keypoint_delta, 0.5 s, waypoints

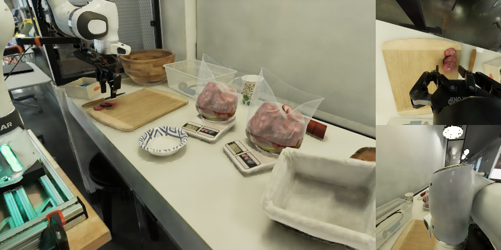R -337 341 936, -15 99 -1, -76 -11 65, 66. Camera 416, -2 47 88, 100 3 0

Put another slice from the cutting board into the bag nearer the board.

R506500507495501506506500504
